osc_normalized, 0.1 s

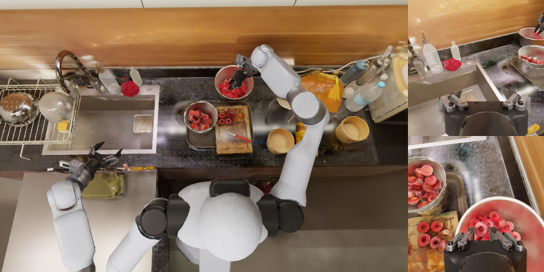R 655 -94 134, 6 40 -92, 99 -15 0, 29. L 300 460 245, 76 -29 -58, -37 -93 -2, 90. Camera 14 58 1235, 31 -1 -95, -2 -100 0

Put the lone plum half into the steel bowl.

[0.003, 0.000, -0.033, 0.000, 0.000, 0.000, 0.45, 0.000, 0.000, 0.000, 0.000, 0.000, 0.000, -1.00]
